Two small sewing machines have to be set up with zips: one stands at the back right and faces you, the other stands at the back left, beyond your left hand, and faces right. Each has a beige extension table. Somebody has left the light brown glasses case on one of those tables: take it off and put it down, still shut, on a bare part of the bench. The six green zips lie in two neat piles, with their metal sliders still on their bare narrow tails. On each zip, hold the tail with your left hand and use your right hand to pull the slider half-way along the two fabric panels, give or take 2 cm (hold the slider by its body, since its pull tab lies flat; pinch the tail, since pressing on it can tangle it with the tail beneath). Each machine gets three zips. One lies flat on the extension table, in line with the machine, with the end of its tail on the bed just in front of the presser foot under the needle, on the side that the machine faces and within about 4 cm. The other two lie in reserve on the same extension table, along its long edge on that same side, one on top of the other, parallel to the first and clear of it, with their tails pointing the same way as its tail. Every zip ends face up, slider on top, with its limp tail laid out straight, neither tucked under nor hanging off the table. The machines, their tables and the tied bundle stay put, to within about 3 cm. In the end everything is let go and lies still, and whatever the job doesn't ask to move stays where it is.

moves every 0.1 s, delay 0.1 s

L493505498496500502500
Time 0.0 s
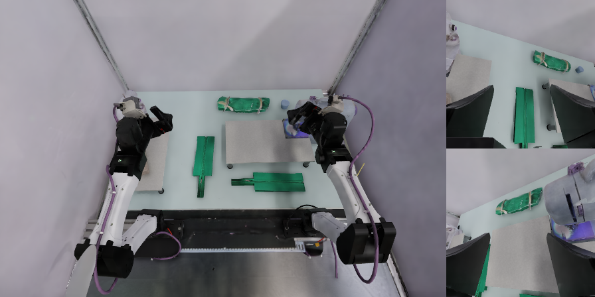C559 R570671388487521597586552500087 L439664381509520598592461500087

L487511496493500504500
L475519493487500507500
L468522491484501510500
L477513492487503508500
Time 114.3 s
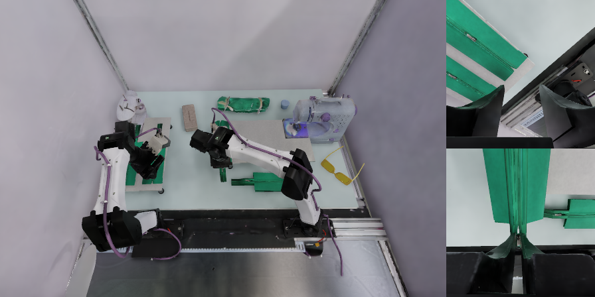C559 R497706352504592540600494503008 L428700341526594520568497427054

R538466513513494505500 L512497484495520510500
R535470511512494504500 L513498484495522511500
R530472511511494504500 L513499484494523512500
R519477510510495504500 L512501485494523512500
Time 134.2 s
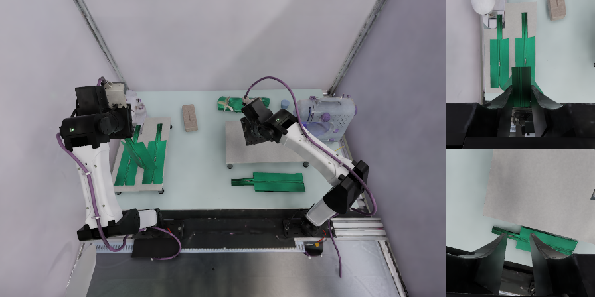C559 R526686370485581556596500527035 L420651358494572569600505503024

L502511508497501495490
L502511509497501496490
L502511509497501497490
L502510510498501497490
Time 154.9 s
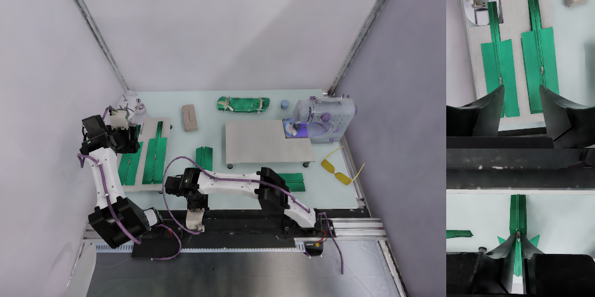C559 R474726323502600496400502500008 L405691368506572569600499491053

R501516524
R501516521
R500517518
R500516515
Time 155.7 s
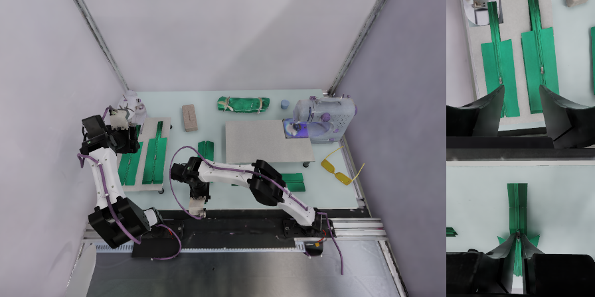C559 R474734336501600496400501501008 L405691368506572569600499491053

R501509503
R501509502
R501509502
R501508500
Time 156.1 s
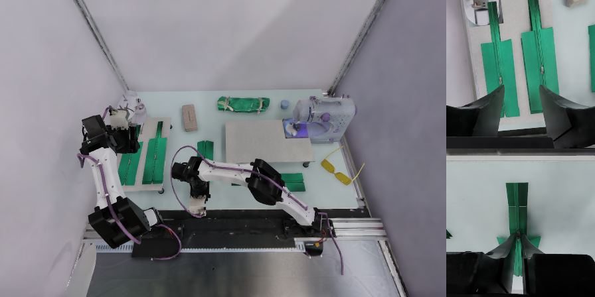C559 R474737338501600496400501500008 L405691368506572569600499491053

R502508500
R502506499
R502505498
R502503498
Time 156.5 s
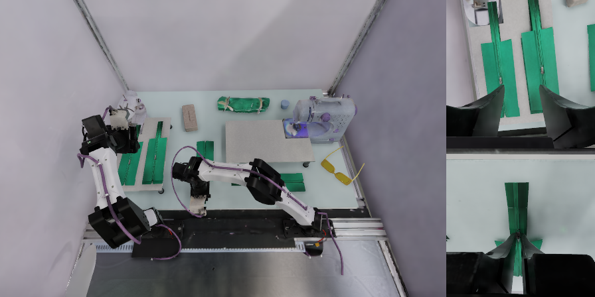C559 R474738339501600496400501500008 L405691368506572569600499491053

R502503498
R503502498
R503502497
R503502497
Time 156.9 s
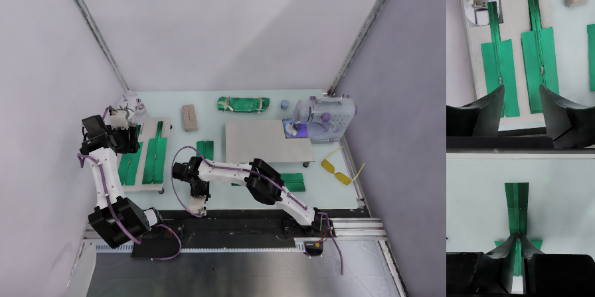C559 R474739339501600496400501500008 L405691368506572569600499491053

R502501498
R501500498
hold
hold
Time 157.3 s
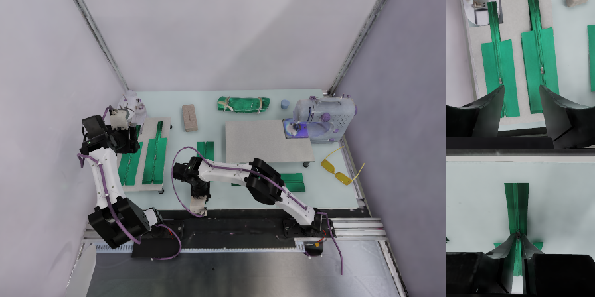C559 R474739338501600495400501500008 L405691368506572569600499491053

hold
hold
R501500500500500499528
R501500499500500499528
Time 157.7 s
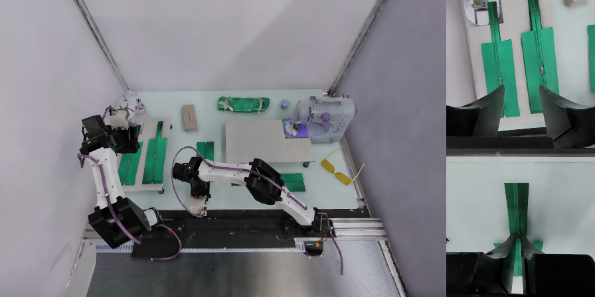C559 R474739338501600495400501500010 L405691368506572569600499491053

R501500500500500500523
hold
R498498500
R499498500
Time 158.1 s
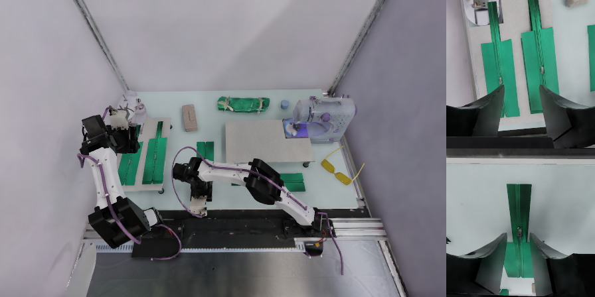C559 R475740338503600494400503500035 L405691368506572569600499491053

R499498500
R499498500
R498498500
R498485501501502501500
R497472501501504501500
R496464501501511501500
R495458501501519501500
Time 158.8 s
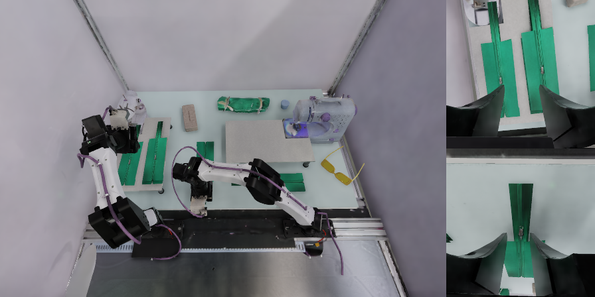C559 R475737338503600494400503501035 L405691368506572569600499491053

R498468500499524500500
R503480498497528498500
R506495497496529496480
R506501497495530496480
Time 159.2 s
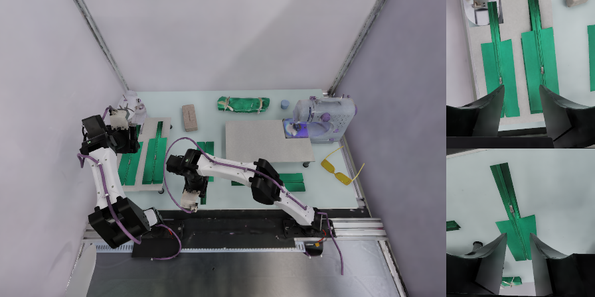C559 R472726339497600495402498519033 L405691368506572569600499491053

R504500499495530497485
R502497500495530499500
R501496501496531500500
R501497501496531500500
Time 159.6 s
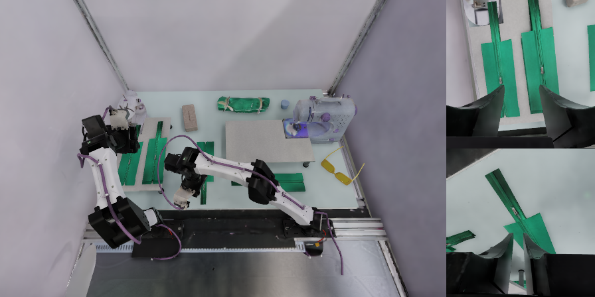C559 R472726339497600493410500543016 L405691368506572569600499491053

R500499500496530501500
R499499500496530501500
R499500501496530502500
R496499502497530503500
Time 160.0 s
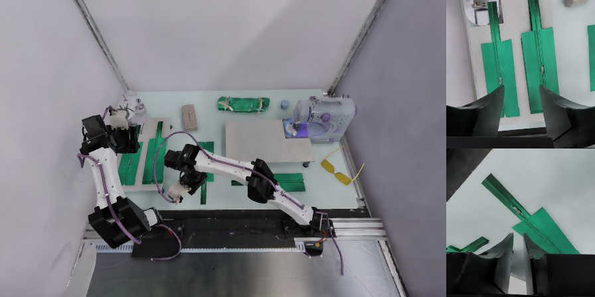C559 R473725339494599491424502565016 L405691368506572569600499491053

R495499503497531504500
R494499503498531504500
R493499503498530505500
R493498503498530505500
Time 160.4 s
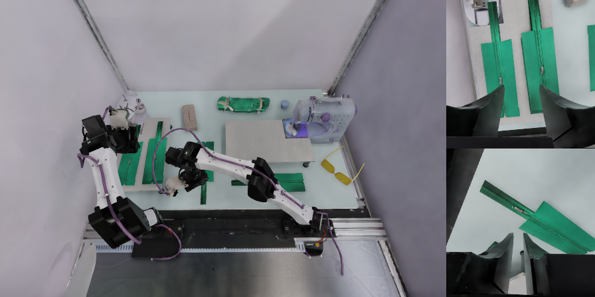C559 R473725339491599490443503582016 L405691368506572569600499491053

R494498503499530506500
R493493504500530507500
R493490505501530508500
R490482507502531511500
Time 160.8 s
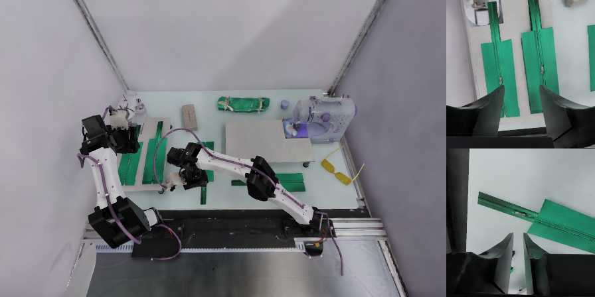C559 R474730339491599490466506594016 L405691368506572569600499491053

R489478508504531512500
R489477509504531512500
R488479510505530511500
R489482510505530510500
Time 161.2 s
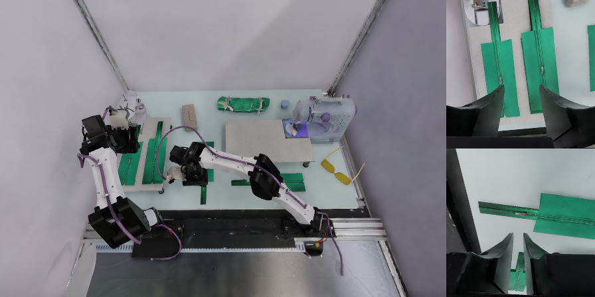C559 R474729339484599493491506599016 L405691368506572569600499491053

R490483511506531510500
R491483511506531510500
R491481512507531510500
R490480513508531511500
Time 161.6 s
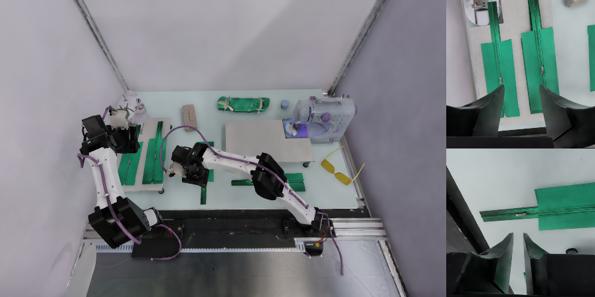C559 R474730339481598498516505599016 L405691368506572569600499491053

R490480514508531511500
R491481513508532510500
R490481514508532510500
R491482514509532510500
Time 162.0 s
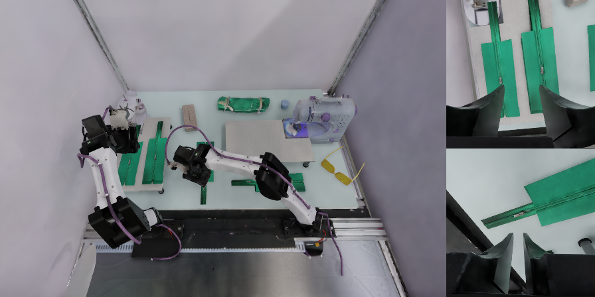C559 R474729340479598506540503592016 L405691368506572569600499491053

R492483513509531510500
R492482512510531510500
R491481512511531510500
R491481513511531510500
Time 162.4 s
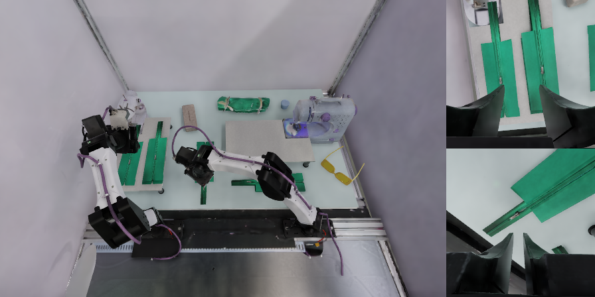C559 R475730341480597515563500578016 L405691368506572569600499491053

R491481511511531509500
R491482509511530509500
R492483508512530509500
R493483508512530508500
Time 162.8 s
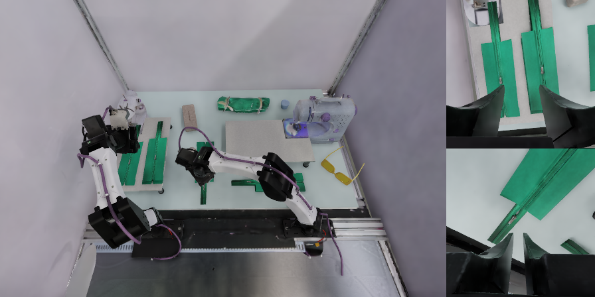C559 R475730343484595525580498559016 L405691368506572569600499491053

R494483509513531508500
R494483510513531508500
R496487510513531506500
R498490509513531505500
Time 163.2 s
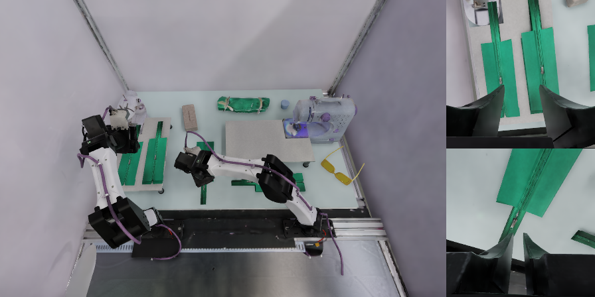C559 R475730343489593534593498537016 L405691368506572569600499491053

R499494509512529504500
R497498509512526504500
R496502509511521503500
R495505509510516502500
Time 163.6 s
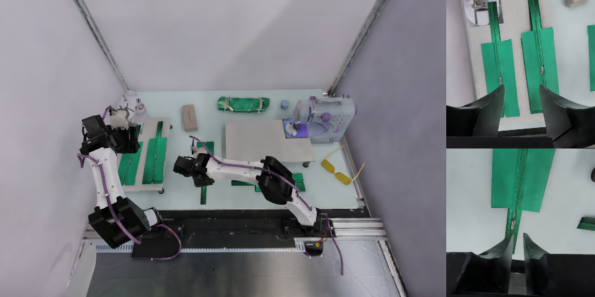C559 R476730343496591541599498515016 L405691368506572569600499491053

R495506509508512501500
R495505509508509501500
R495504509508507501500
R495504508508505501500
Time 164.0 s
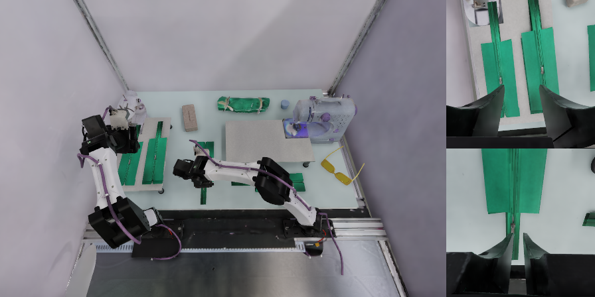C559 R476733343500590543600498505016 L405691368506572569600499491053

R495502508507504501500
R495502507507503501500
R495502507507503500500
R496503507507503500500
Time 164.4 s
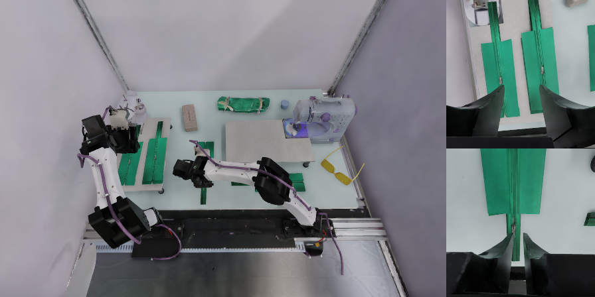C559 R476733343500590544600499503016 L405691368506572569600499491053

R496503507506502500500
R496502507506502500500
R496501506506502500500
R496500505505501500500
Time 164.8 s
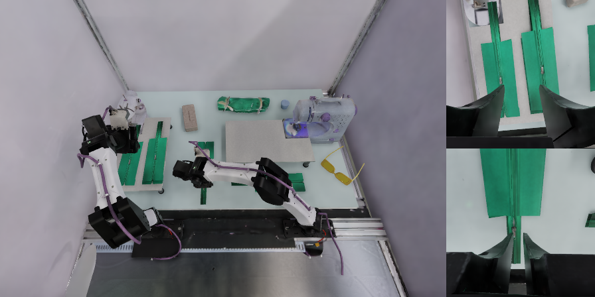C559 R476734344501589546600498502016 L405691368506572569600499491053

R497498504503501501500
R497496503
R497496503
R498496502
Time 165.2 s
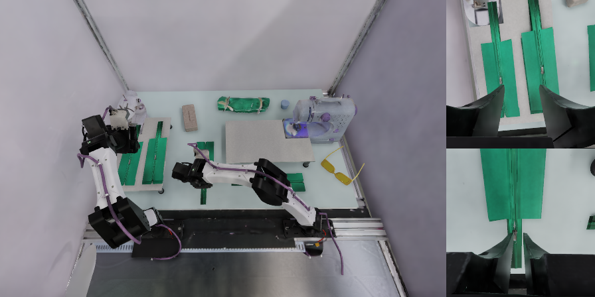C559 R475735344502587549600497501016 L405691368506572569600499491053

R498496501
R499497501
R500498501
hold
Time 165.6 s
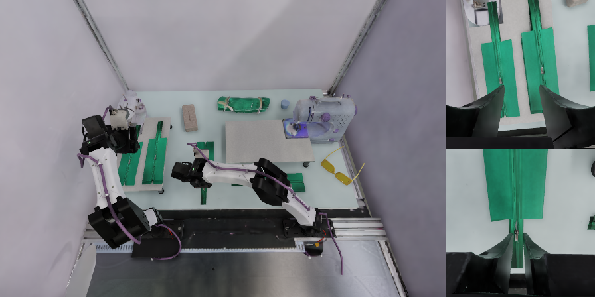C559 R475734345501587549600498501016 L405691368506572569600499491053

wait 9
R498501499
R497504499
R496507500
R496511500
R497512500
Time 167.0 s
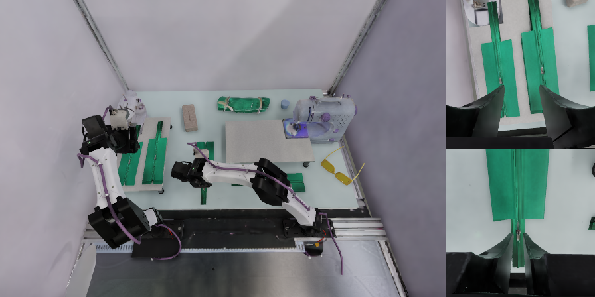C559 R474733345500587550600499501016 L405691368506572569600499491053

R497513499
R499513499
R499512499
R499511499
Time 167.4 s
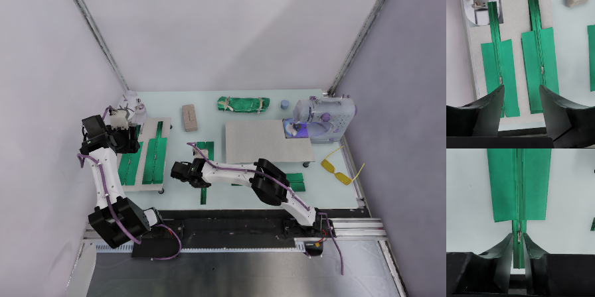C559 R473734345500587550600499501016 L405691368506572569600499491053

R500511499
R500511499
R500511500
R501511499
R501507499
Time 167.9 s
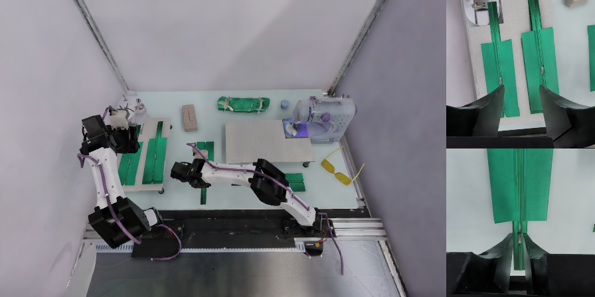C559 R473736345501587549600499501016 L405691368506572569600499491053

R501503499
hold
R502501500
R502501500
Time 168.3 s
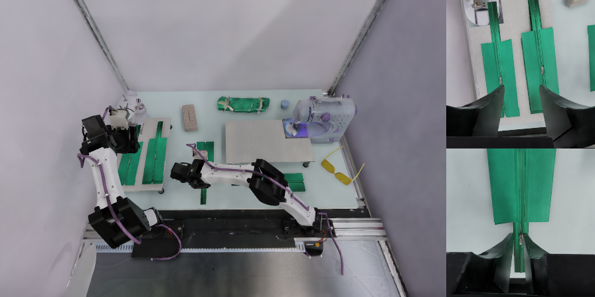C559 R473737345500587549600499501016 L405691368506572569600499491053

R503501499
R502501499
R502501499
R502501499
R502501500
R502501500
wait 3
R501502499
R501505498
R500506498
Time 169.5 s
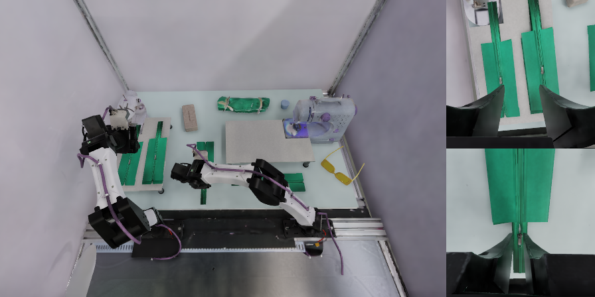C559 R474737345501587549600498501016 L405691368506572569600499491053

R498505499
R496504500
R496505499
R497506499
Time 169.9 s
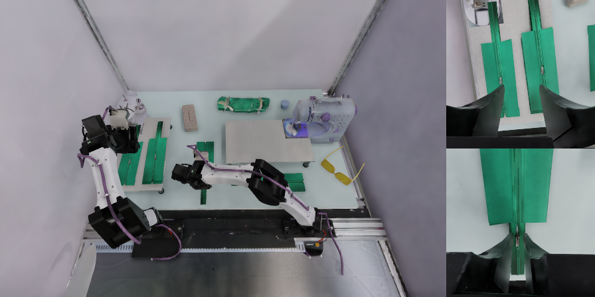C559 R474739345502587549600497501016 L405691368506572569600499491053

R496504499
R497504499
R497503499
R497503499
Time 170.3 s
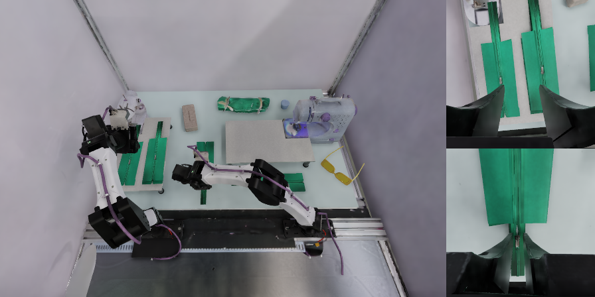C559 R474739345502587549600498501016 L405691368506572569600499491053

R497503499
R497503499
R497503499
R497503499
R500500500
R500500500
hold
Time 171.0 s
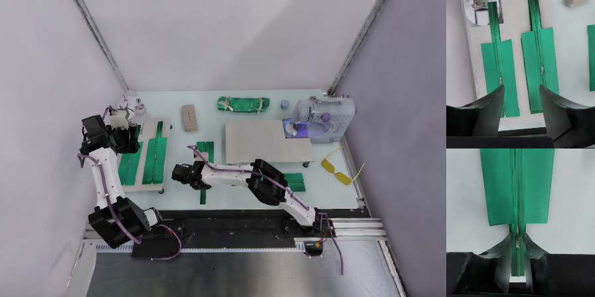C559 R474739345501587549600499500016 L405691368506572569600499491053

R501499500
R501498500
R501498500
R501494500
R501490500
R501489498
R500487495
R500488495
R500487496
R500488496
R500487497
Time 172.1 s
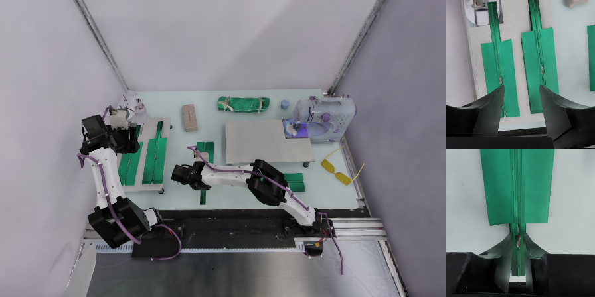C559 R473739344501587549600499500016 L405691368506572569600499491053

R499487498
R500487498
R499488498
R498489500
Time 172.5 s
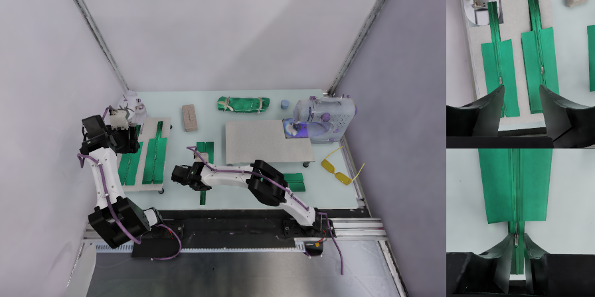C559 R474739343502587549600497500016 L405691368506572569600499491053

R497490502
R497492502
R498494502
R498495502
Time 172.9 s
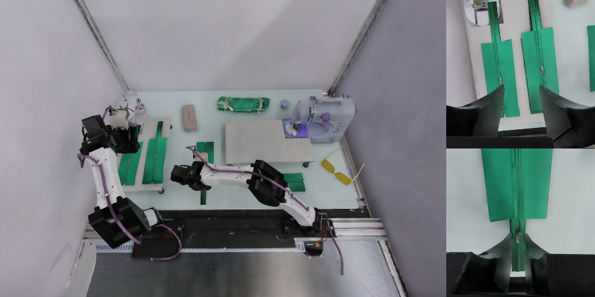C559 R474738343502587549600497501016 L405691368506572569600499491053

R499495502
R499495502
R499495502
R499496502
R500498501
hold
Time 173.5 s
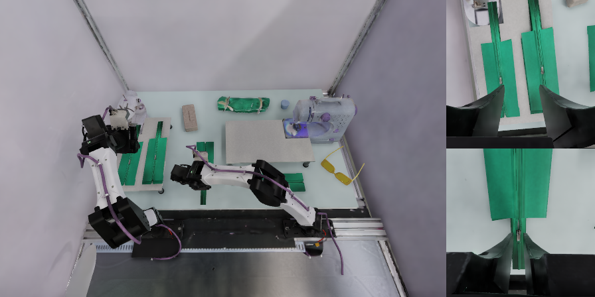C559 R474736343501587549600498501016 L405691368506572569600499491053

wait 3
R500504500
R500507500
R500508500
R501510500
R502511499
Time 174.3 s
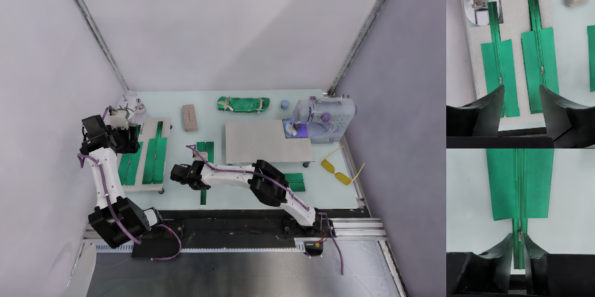C559 R473736343500587549600499501016 L405691368506572569600499491053

R503512499
R505513499
R505514499
R506515498500501497500
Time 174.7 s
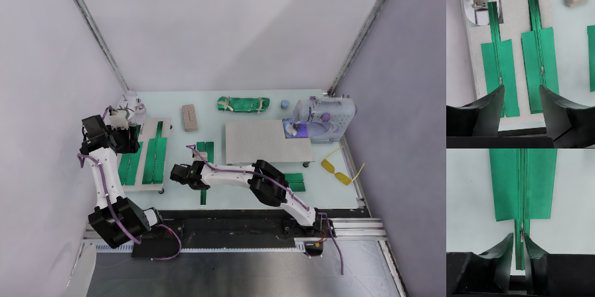C559 R472736344499587550600501501016 L405691368506572569600499491053

R505513498
R505513499
R506513499500501497500
R506513499500501497500
R506513499500501497500
R505512500
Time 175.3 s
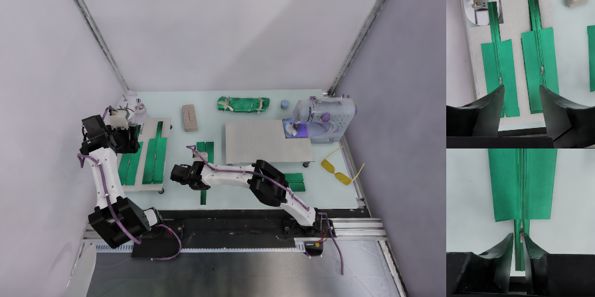C559 R473737344500587549600500500016 L405691368506572569600499491053

R504510500
R502508500
R502508501
R502506501
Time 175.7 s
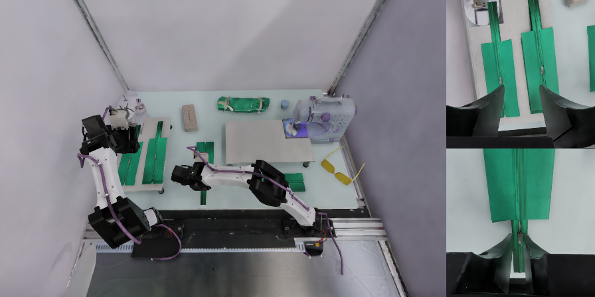C559 R473738343500587549600500500016 L405691368506572569600499491053

R502506501
R502506500
R502504500
R501501500
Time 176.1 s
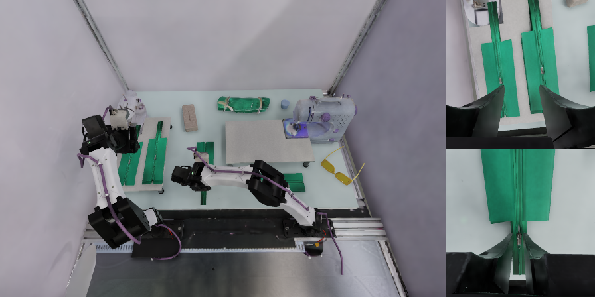C559 R473739343501587549600499500016 L405691368506572569600499491053

hold
hold
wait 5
R501501500500500499490 L505501493498504500500
R501500500500500499490 L509502486496508500500
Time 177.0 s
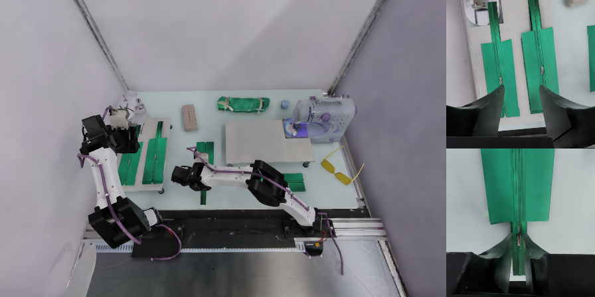C559 R473739344501587550600499500014 L405691368506572569600499491053

R501500500499500500493 L516504474492514501500
L523505465489520501500
L527504461488524502500
L529502460487526503500
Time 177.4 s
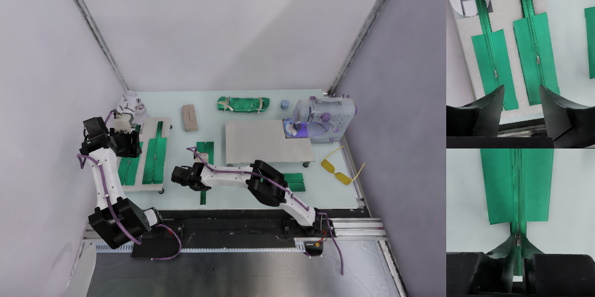C559 R474739344501586550600499499008 L408693363512578562598499482053

R501489499 L531502461487527504500
R501477499 L532503462487528504500
R500463499 L529504465488526504500
R497449500 L524503468489524505500
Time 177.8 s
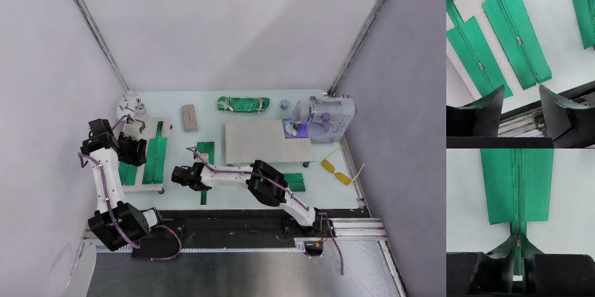C559 R475738343503587550600497499008 L416695354522585549592499460053

R494442501 L519503472490520505500
R501440502501500503500 L516502474490519506500
R510441502 L515502475491519507500
R515445502501499501500 L514502477491518507500
